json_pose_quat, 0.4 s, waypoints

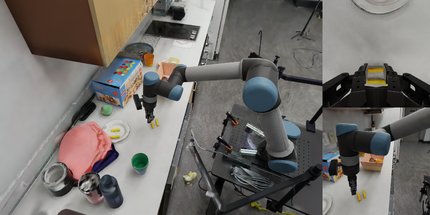R 650 301 262, 5 8 -100, 80 -60 0, 30. Camera 141 890 1188, 39 -55 -73, -81 -58 0
{"arm": {"position": [0.650, 0.301, 0.262], "rotation": [0.022, -0.894, -0.447, -0.041], "gripper": 0.030}}

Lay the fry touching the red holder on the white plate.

{"arm": {"position": [0.633, 0.284, 0.258], "rotation": [0.023, -0.887, -0.459, -0.045]}}
